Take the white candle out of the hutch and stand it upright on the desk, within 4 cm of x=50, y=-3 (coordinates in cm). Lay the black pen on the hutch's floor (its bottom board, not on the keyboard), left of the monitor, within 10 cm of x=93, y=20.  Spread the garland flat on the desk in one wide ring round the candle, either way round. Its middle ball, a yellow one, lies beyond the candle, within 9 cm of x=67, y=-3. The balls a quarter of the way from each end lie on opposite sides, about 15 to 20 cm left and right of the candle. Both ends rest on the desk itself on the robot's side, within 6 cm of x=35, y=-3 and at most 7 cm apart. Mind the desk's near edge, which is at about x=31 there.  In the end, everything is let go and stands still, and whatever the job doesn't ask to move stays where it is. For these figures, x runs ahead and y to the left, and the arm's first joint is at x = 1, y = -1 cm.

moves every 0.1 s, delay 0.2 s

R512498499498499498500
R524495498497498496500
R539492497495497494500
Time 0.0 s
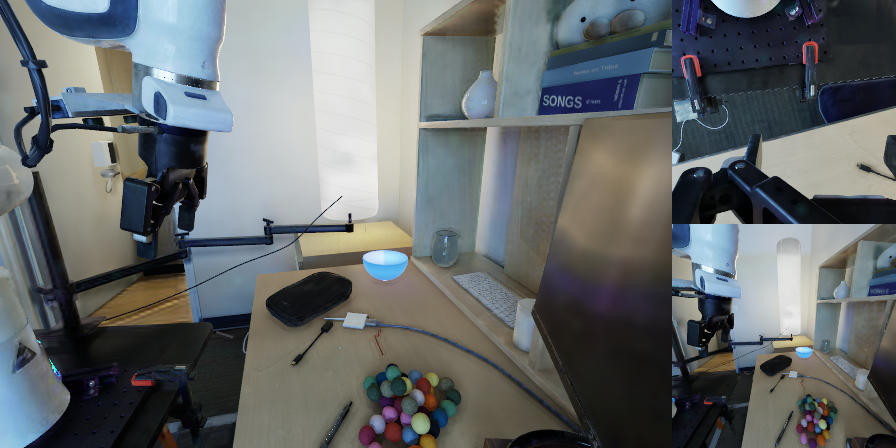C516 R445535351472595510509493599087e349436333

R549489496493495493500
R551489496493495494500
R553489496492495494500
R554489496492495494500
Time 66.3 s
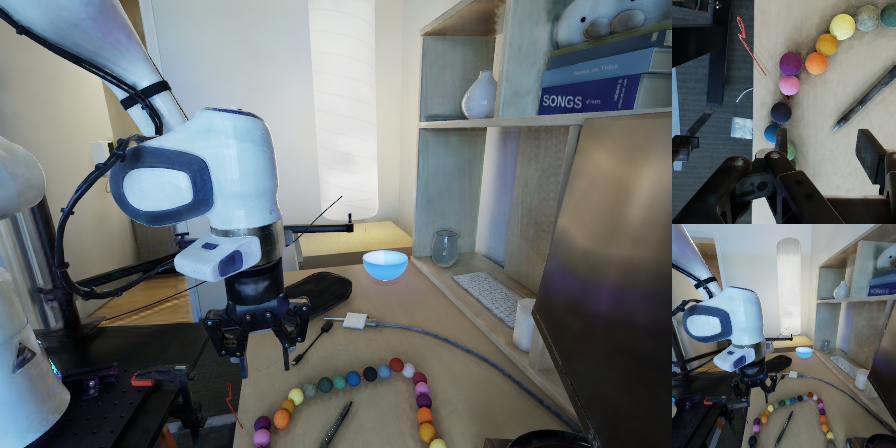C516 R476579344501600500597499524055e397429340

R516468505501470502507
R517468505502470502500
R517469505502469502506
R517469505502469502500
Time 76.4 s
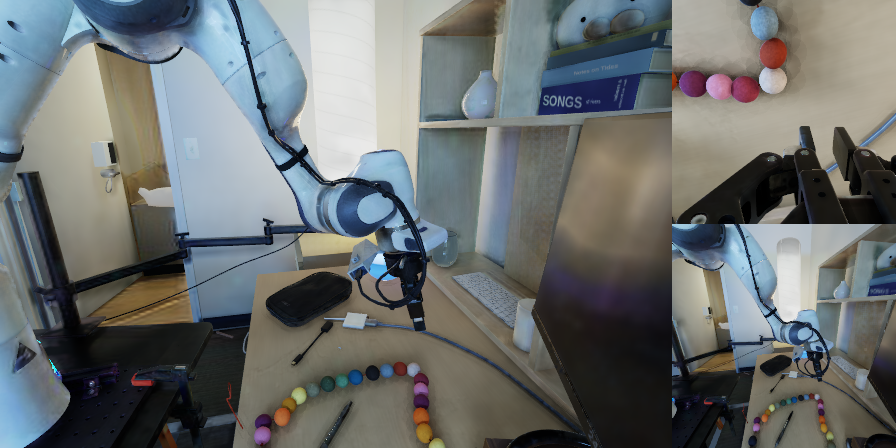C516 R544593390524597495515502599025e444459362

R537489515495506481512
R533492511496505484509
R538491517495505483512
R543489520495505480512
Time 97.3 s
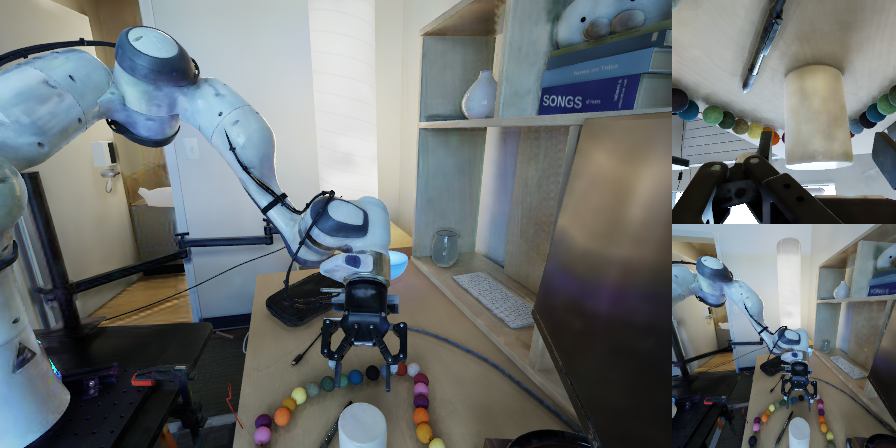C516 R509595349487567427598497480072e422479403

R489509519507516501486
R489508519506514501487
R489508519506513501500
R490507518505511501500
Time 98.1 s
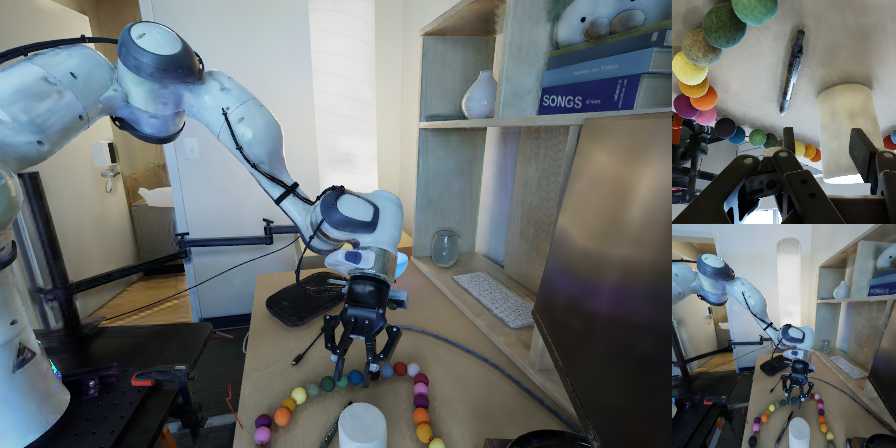C516 R506597355474572436591497460042e426478400

R494506511504506502500
R494506510503505502500
R494506510503505502500
R493506510503505503500
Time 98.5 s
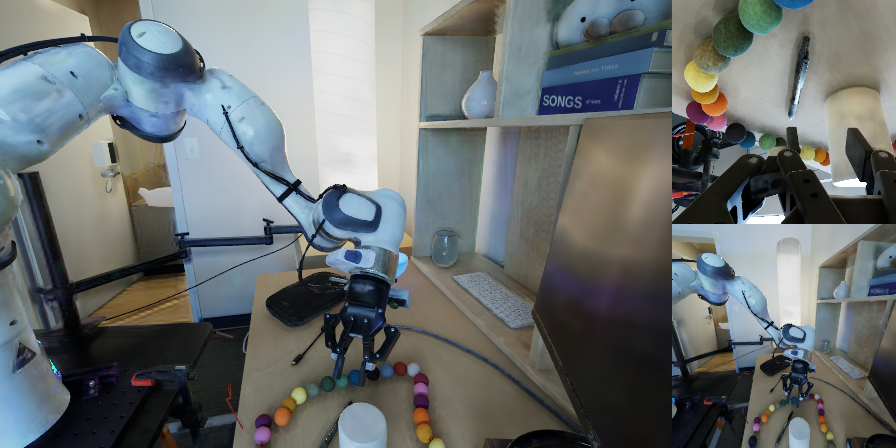C516 R505597356472574438590497456039e427478399

R495505507502504502500
R498503504
hold
hold
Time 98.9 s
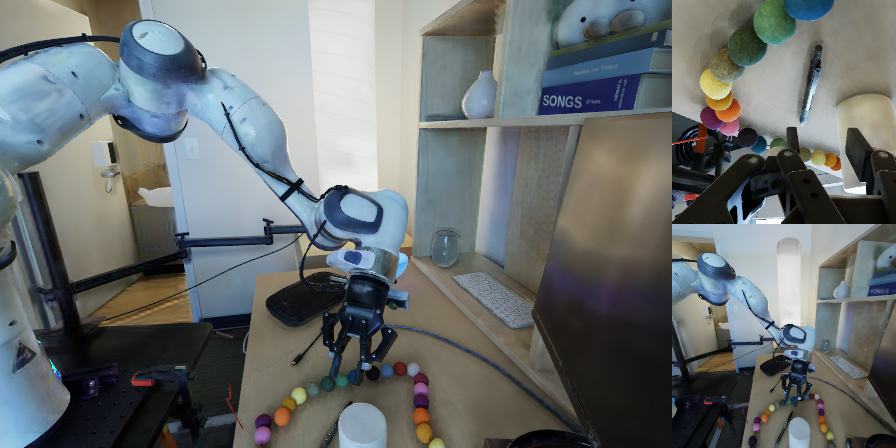C516 R503598359469574441588499453039e427478399

hold
hold
hold
R498512495501500499500
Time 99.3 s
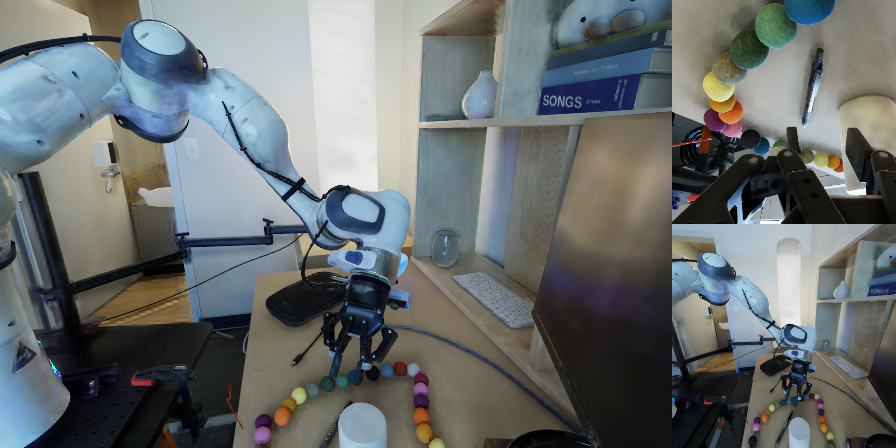C516 R503598359468575442587500451039e428478398

R496522492503500498500
R497522491503500498500
R498526487503499497500
R499526486502499497500
R499526487502498497500
R499524488502498497500
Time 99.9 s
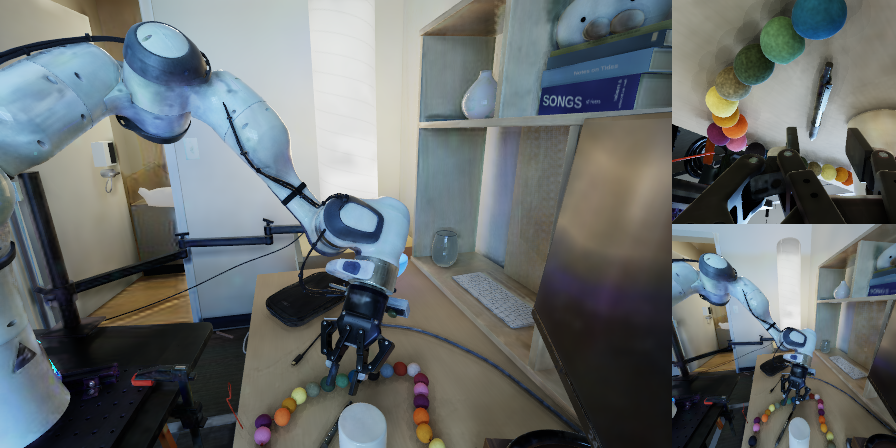C516 R502603358467577445586501450039e430479398

R500519489502498497500
R501516491501497497500
R502515492501497498500
R502515493501497498500
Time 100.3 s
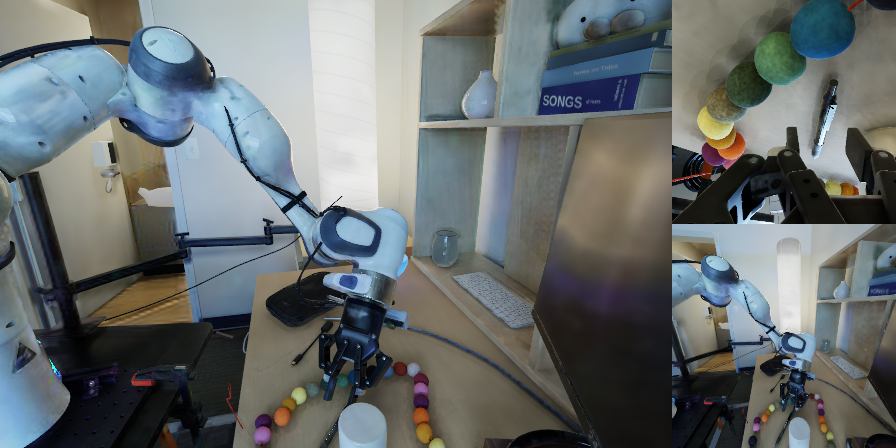C516 R500609357467578447586501449039e431480398

R502515493501497498500
R503516492500497498500
R503514492500497498500
R504512492500497498500
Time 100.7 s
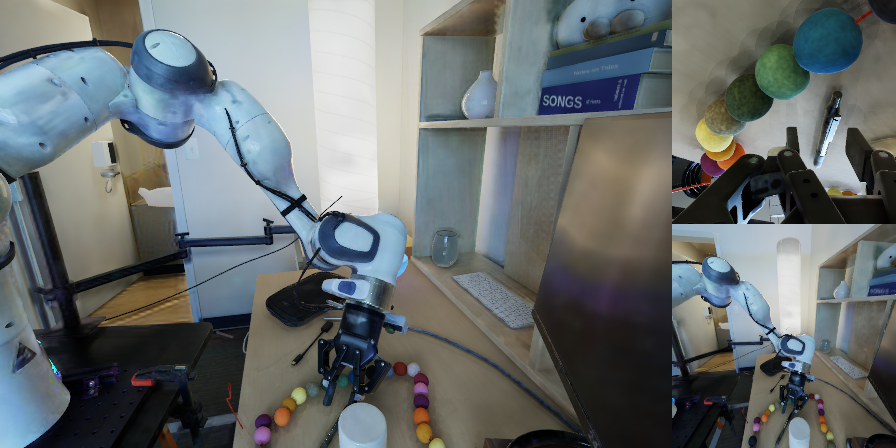C516 R500612357467579447586501449039e431481398

R504509493500497498500
R505507493500497498500
R505506494500497499500
R505506494500497499500
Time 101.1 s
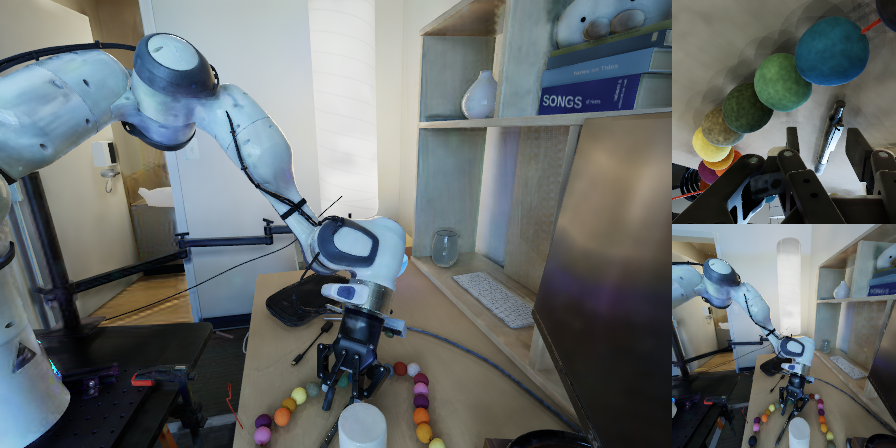C516 R500613356468579447586501449039e432482398

R503505494
R502504495
R501502497
R500502497
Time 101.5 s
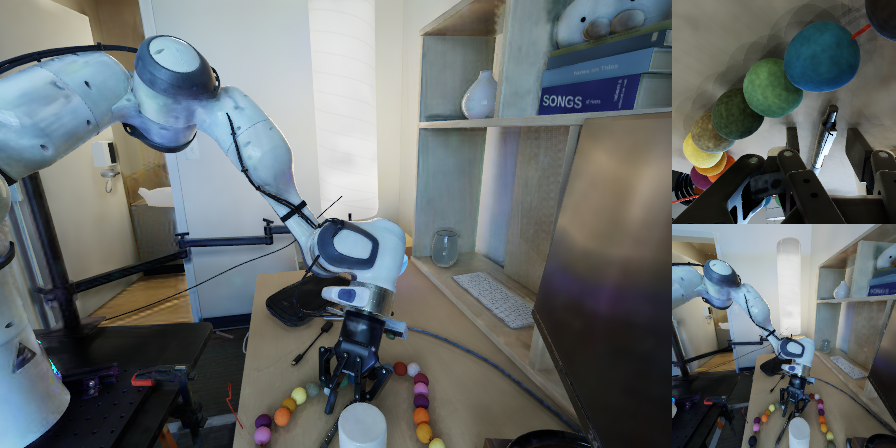C516 R501614355469579447586500450040e432483398

R500500498
R500499500
R500499500500499500460
R500499500500499500460
R499499500500499500463
R499499500500499500472
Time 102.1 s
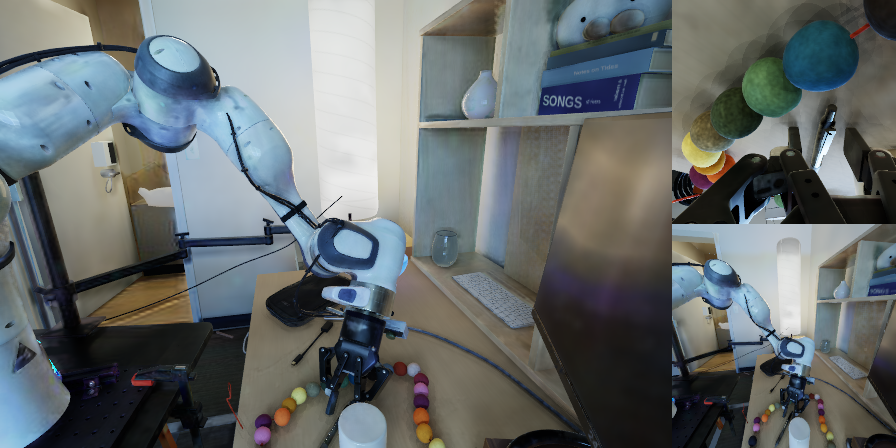C516 R501614355469579447586500450032e432483398

R499500500500499500482
R499499500500499500491
R499499500500499500491
R499499500500499500491
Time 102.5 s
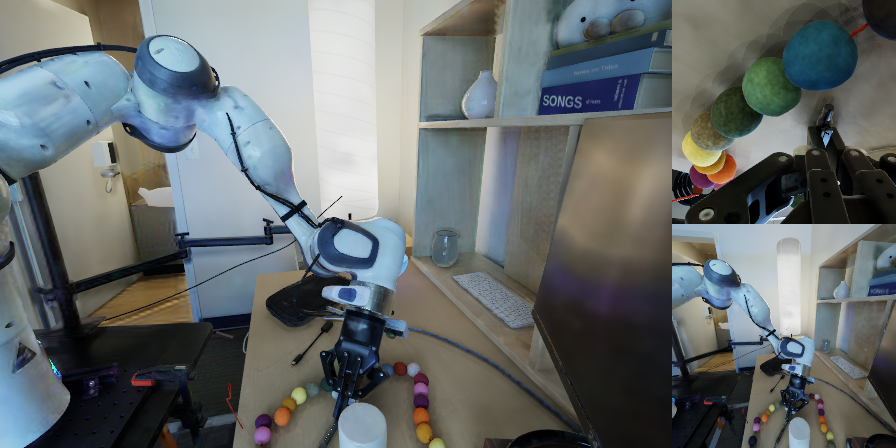C516 R501614355469579447587500450009e432483398

hold
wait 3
R501484504
R503470508500498500491
R506448514500497500491
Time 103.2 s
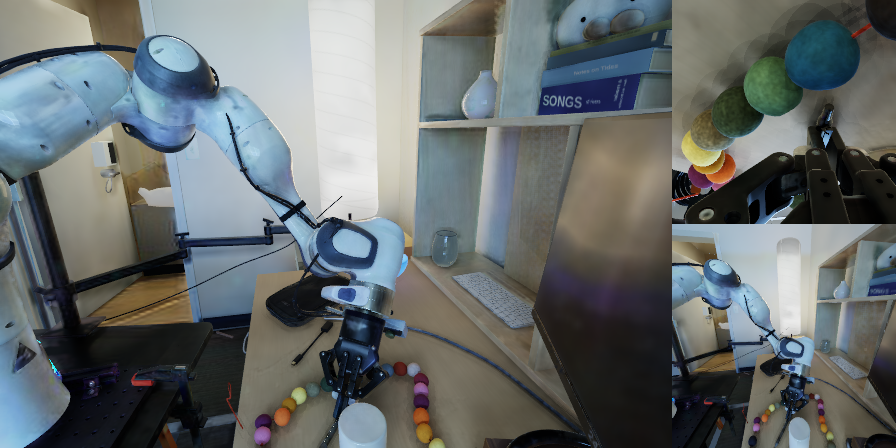C516 R501614356470579447587500451009e431482398

R507429519500497501491
R510420523500492502491
R514419525500487503491
R518433523500482503491
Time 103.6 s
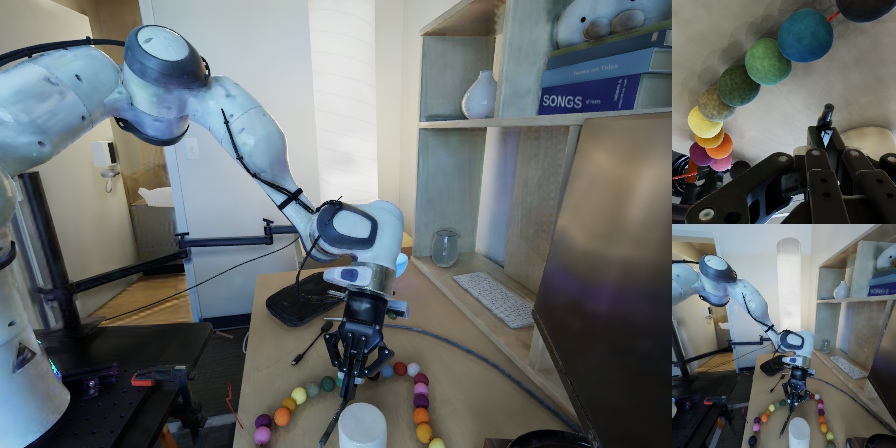C516 R505604359475580445589497455009e427478399

R521448519499478503491
R523463515498476503491
R527474512498475502491
R530481510498474501491
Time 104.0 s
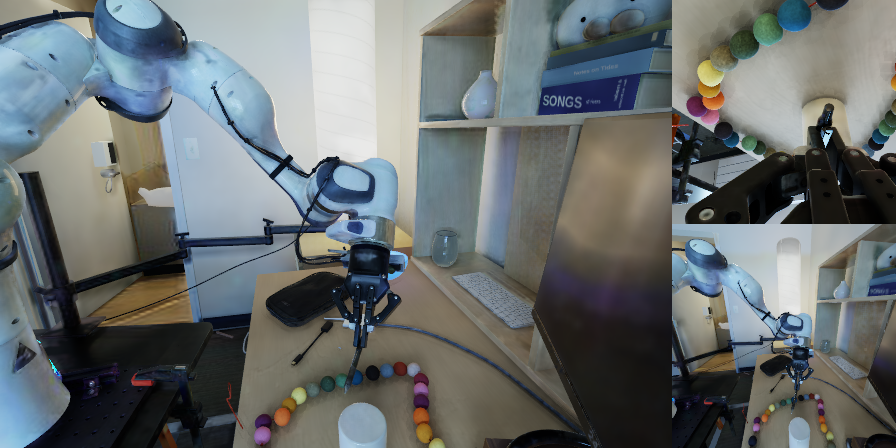C516 R511587368485580442596499473009e422469397

R532484510498473501491
R531485510498473501491
R530486510499473501491
R529487511499473501491
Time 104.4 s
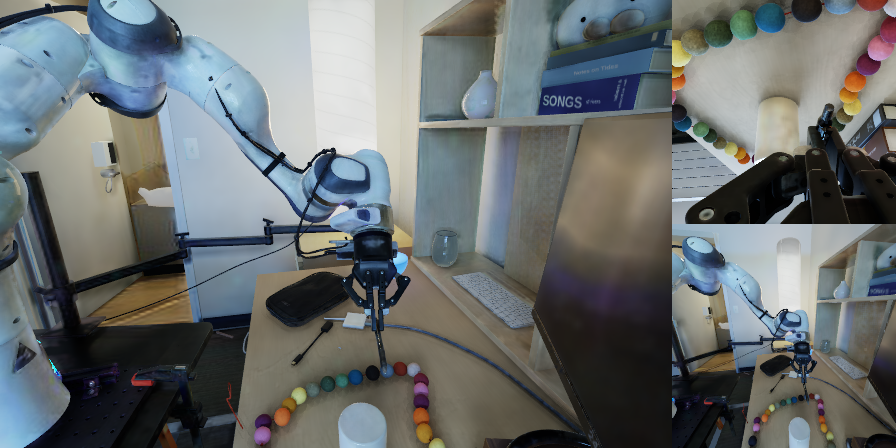C516 R520583372501580440600499500008e419467397

R528488512499473501491
R528488512499473501491
R528489513500473501491
R529490513500473501491
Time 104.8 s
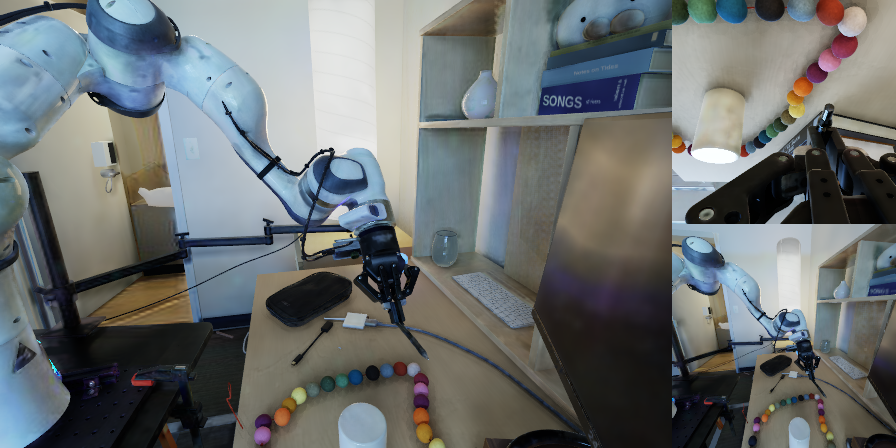C516 R530582376518579441596499528008e419467397

R530491513500473501491
R532494513500473502491
R533496513500473502491
R536498513500473502491
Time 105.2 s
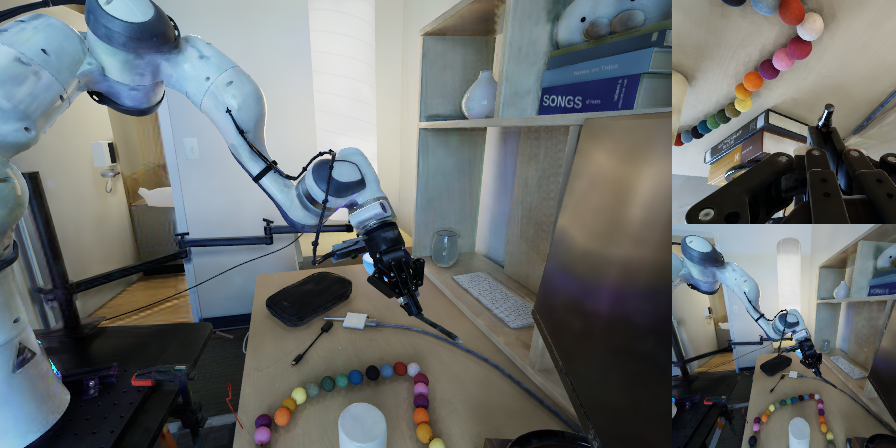C516 R539581381534579448584499554008e420466397

R538499514500473502491
R540502515500473502491
R544504516499473501491
R548506517499473500491
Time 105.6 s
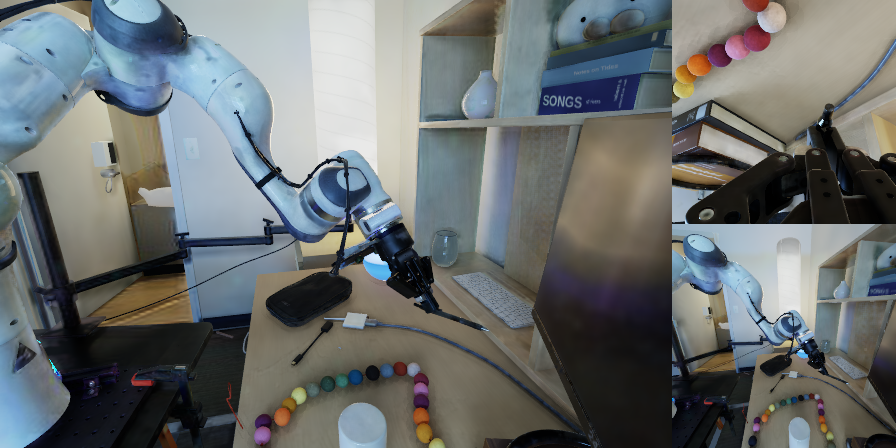C516 R549582385547579460566499575008e424467394

R551508517498473500491
R554512517498473500491
R556515518498473499491
R558517517498474499491
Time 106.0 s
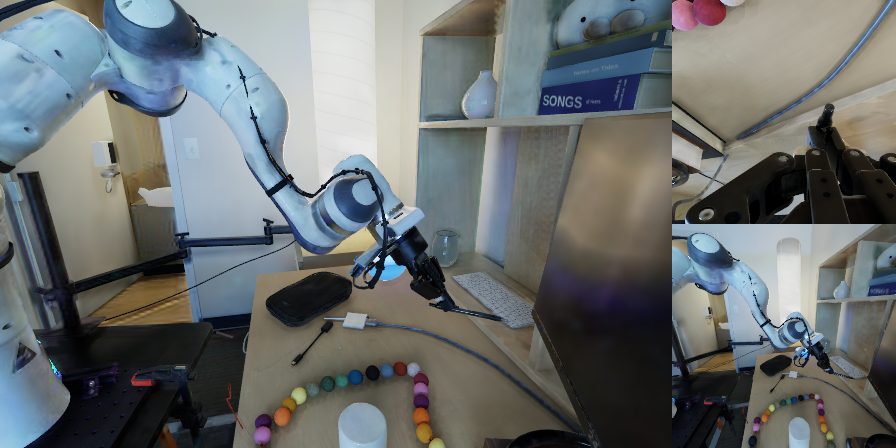C516 R559585391555580476543498590008e433469389

R559518515498476498491
R551516512498481498491
R548515510498485498491
R545516510498487498491
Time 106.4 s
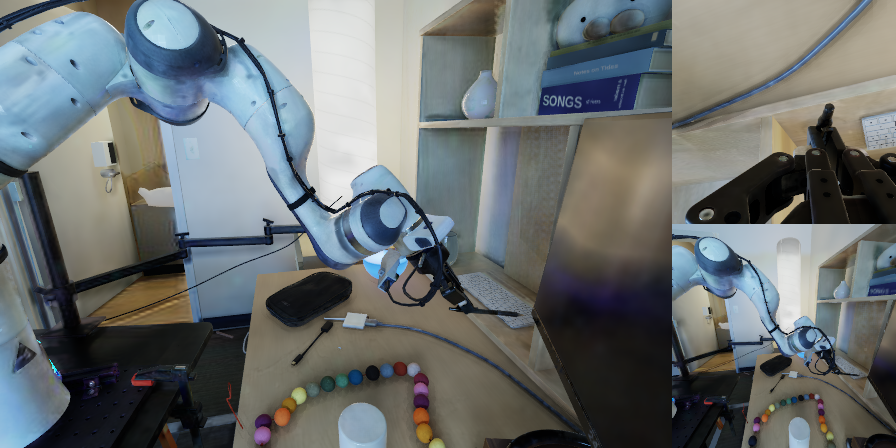C516 R572589395559580490519498598008e445475380

R543516510498489499491
R543517507498491498491
R543519503498494499491
R542520500497496499491
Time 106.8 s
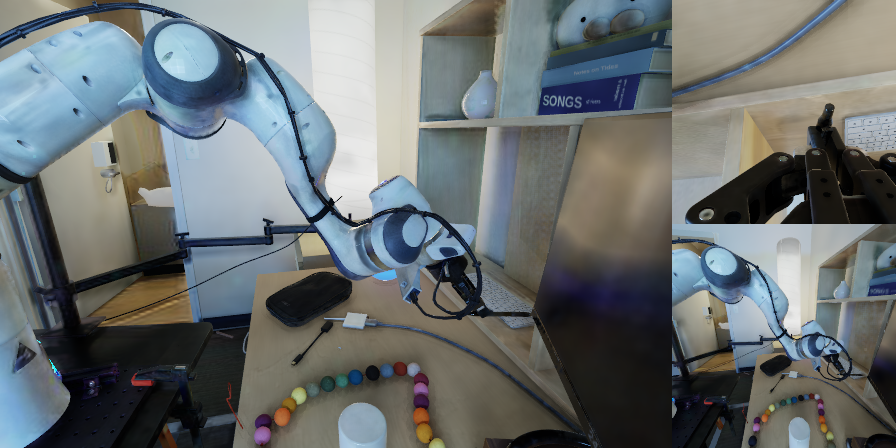C516 R581594399560580499506498600008e453483373

R541521499497498499491
R541521498497499499491
R539521498
R536519498
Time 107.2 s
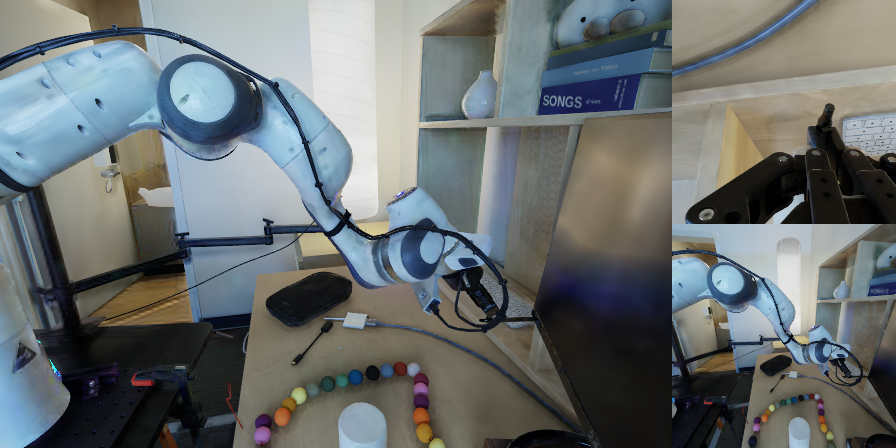C516 R589599400561580502501497600008e458493369

R533516497
R526511496
R522510496
R518509496
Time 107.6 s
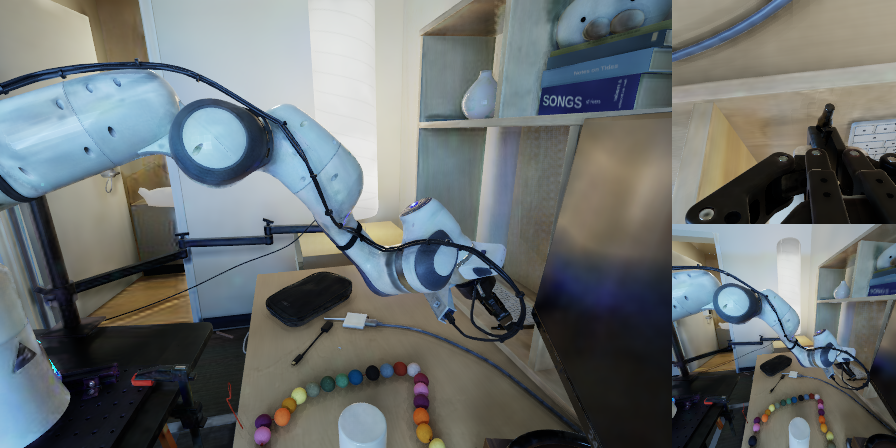C516 R596604400561579502500498600008e461504366

R516509496
R515509496
R513509495
R511510494
